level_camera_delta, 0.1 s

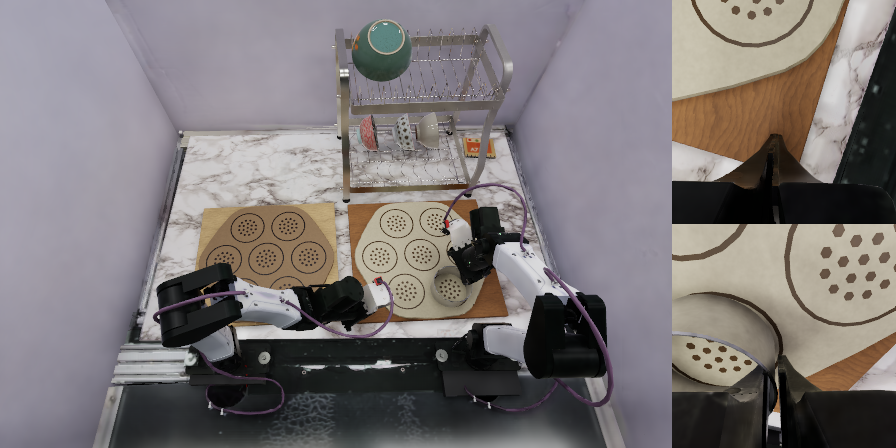R 340 929 366, -7 97 23, 87 -5 49, 5. L 74 942 279, 72 65 24, 31 0 -95, 0. Camera 972, 0 87 50, 100 0 0

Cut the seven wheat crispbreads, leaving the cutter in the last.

R504498500499503497495 L481521493497500510500
